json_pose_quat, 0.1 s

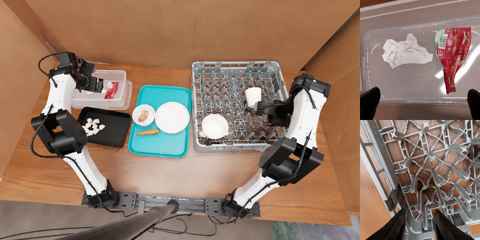R 344 -407 190, -1 3 -100, 98 -20 -1, 28. L 513 426 142, 44 9 -89, -6 -99 -13, 92. Camera 35 -36 872, 40 2 -92, 6 -100 1
{"right": {"position": [0.344, -0.407, 0.190], "rotation": [0.015, -0.776, -0.631, -0.009], "gripper": 0.028}, "left": {"position": [0.513, 0.426, 0.142], "rotation": [0.056, -0.972, 0.044, -0.223], "gripper": 0.092}}

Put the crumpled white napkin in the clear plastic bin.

{"right": {"gripper": 0.027}, "left": {"position": [0.503, 0.375, 0.157], "rotation": [0.044, -0.965, 0.138, -0.220]}}
